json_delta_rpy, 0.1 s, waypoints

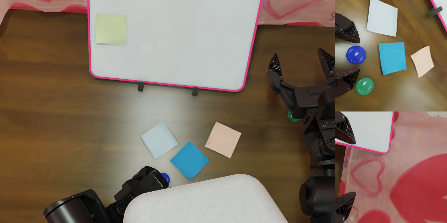R 478 -236 223, 94 14 -30, 16 -99 2, 92. L 168 50 9, 37 -42 -83, -75 -66 1, 50. Camera 161 35 1122, 17 1 -99, 6 -100 0

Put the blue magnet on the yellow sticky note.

{"left": {"position": {"x": 0.1, "y": 1.3, "z": -0.4}, "rotation": {"roll": 0.1, "pitch": 0.0, "yaw": 0.0}, "grip": 0.32}}
